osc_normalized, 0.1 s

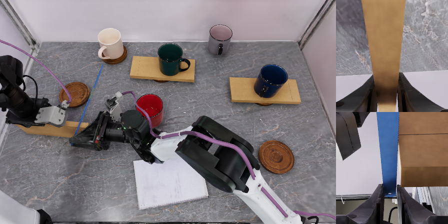R 256 263 105, 12 99 -1, -2 -1 -100, 12. L 322 425 84, 2 2 -100, -99 10 -1, 16. Camera 1 -5 718, 49 0 -87, 0 -100 -1

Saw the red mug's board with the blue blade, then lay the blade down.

[-0.057, -0.050, 0.075, 0.010, -0.018, -0.007, 1.00, 0.000, 0.000, 0.000, 0.000, 0.000, 0.000, 1.00]
